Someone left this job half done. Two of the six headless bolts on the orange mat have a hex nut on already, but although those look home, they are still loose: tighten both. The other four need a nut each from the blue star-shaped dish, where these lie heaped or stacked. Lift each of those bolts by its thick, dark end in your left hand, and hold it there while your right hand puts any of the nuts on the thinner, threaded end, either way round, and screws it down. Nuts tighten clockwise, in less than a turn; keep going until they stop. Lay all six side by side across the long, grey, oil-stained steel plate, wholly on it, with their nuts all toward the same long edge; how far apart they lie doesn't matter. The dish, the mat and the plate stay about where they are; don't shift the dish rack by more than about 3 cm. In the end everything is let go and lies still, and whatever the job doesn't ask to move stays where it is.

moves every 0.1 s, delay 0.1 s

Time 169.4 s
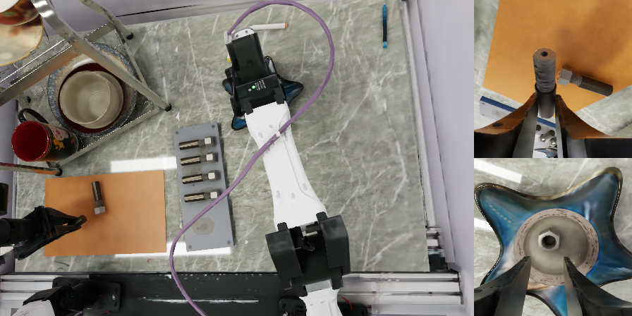C580 R485665310485586548593496536039 L372657225510598483451519585020

L519495483498530500490
L518495484499530500490
L518495485498530500490
L518495487498530500490
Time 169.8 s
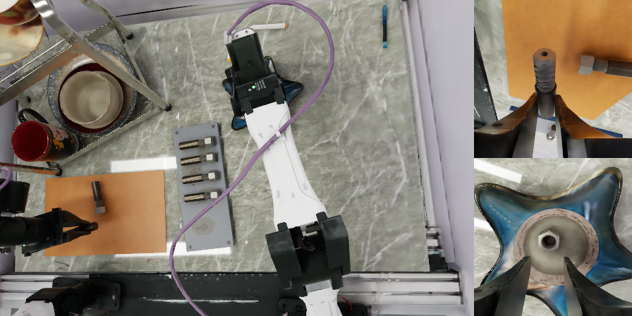C580 R485665310485586548593496536039 L379657223505598481477519595020

L517496488498530500490
L517495490499529500490
L516493493500529500490
L517492496501530500490
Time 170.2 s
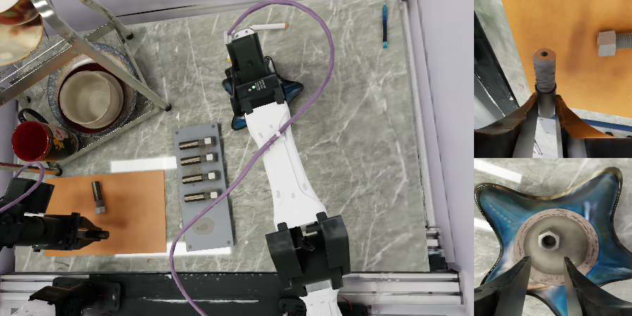C580 R485665310485586548593496536039 L386658220499598479504521598020

L517493498501530500490
L517494498501530500490
L517495499501530500490
L517494500501530499490
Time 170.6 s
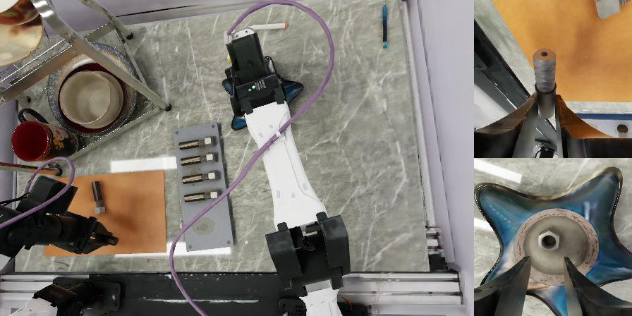C580 R485665310485586548593496536039 L392658219493598479532522592020

L517495503502530499490
L518495505502530499490
L517496507502530499490
L517497509502530499490
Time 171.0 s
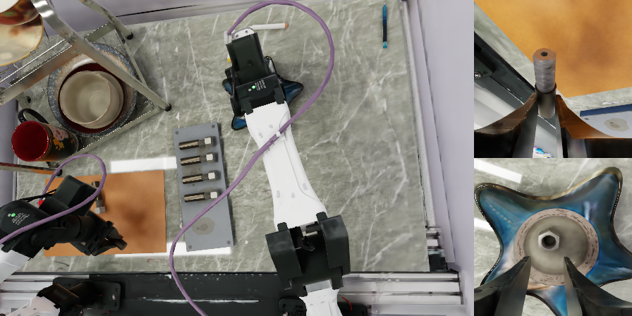C580 R485665310485586548593496536039 L398659218487597481556523580020

L514498514502530499490
L512499517502531499490
L508502520502531499490
L506505520503532499490
